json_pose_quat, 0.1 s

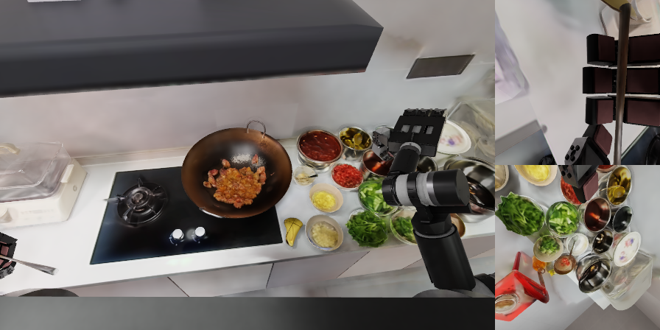R 625 -500 374, 77 12 -62, 13 -99 -3, 117, tips -38 85 166, 69 210 227, 65 238 202, 65 257 170. L 364 810 97, 28 -84 -46, -84 -45 31, 0, tips -15 -102 153, -25 -90 114, -29 -105 87, -29 -125 64. Base. Camera 112 -1 949, 62 0 -79, 0 -100 0
{"right": {"position": [0.625, -0.500, 0.374], "rotation": [0.044, -0.900, -0.051, -0.431], "gripper": 0.117, "thumb": [-0.038, 0.085, 0.166], "index": [0.069, 0.210, 0.227], "middle": [0.065, 0.238, 0.202], "ring": [0.065, 0.257, 0.170]}, "left": {"position": [0.364, 0.810, 0.097], "rotation": [0.374, 0.770, -0.369, 0.361], "gripper": 0.000, "thumb": [-0.015, -0.102, 0.153], "index": [-0.025, -0.090, 0.114], "middle": [-0.029, -0.105, 0.087], "ring": [-0.029, -0.125, 0.064]}, "base": [0.000, 0.000, 0.000]}

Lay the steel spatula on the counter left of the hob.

{"right": {"position": [0.625, -0.500, 0.375], "rotation": [0.042, -0.900, -0.051, -0.430], "thumb": [-0.037, 0.085, 0.167]}, "left": {"position": [0.364, 0.809, 0.087], "rotation": [0.374, 0.770, -0.370, 0.361], "thumb": [-0.016, -0.102, 0.153], "index": [-0.024, -0.090, 0.114], "ring": [-0.029, -0.126, 0.064]}}
